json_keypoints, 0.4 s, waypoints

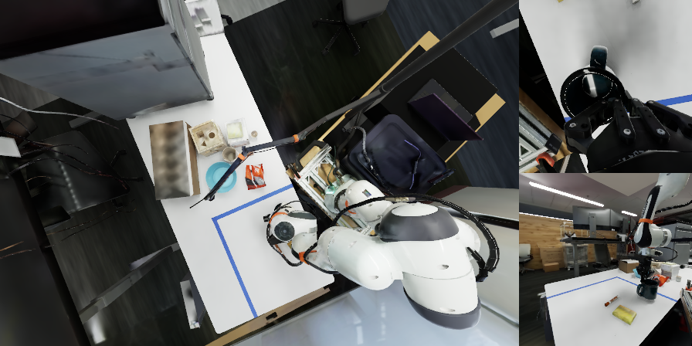R 187 295 99, 0 2 -100, 54 84 1, 13. Camera 377 223 1081, 3 -2 -100, -70 -71 0
{"arm": {"points": [187.2, 293.2, 219.3, 178.3, 281.5, 99.1, 196.0, 308.9, 99.5]}}

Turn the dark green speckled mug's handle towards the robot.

{"arm": {"points": [178.4, 306.5, 215.3, 176.6, 297.4, 95.2, 180.0, 317.1, 95.4]}}
